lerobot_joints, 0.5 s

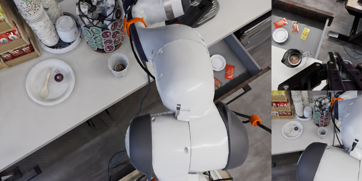R joints -22 13 -7 -104 -18 99 -43, 428 -327 256, -43 -14 -89, -32 95 1, 8. Camera 163 25 1086, 23 -13 -96, -49 -87 0
{"j1.pos": -21.9, "j2.pos": 13.4, "j3.pos": -7.2, "j4.pos": -104.2, "j5.pos": -17.7, "j6.pos": 98.7, "j7.pos": -42.8, "grip.pos": 9}

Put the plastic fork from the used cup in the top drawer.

{"j1.pos": -24.6, "j2.pos": 3.1, "j3.pos": -9.2, "j4.pos": -125.5, "j5.pos": -18.0, "j6.pos": 115.6, "j7.pos": -42.6, "grip.pos": 0}
